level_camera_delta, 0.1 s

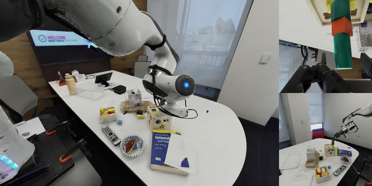R 147 317 590, 1 57 82, -100 0 2, 62. Camera 591, 0 43 90, 100 1 0

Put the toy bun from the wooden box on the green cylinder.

R497469475500500500516
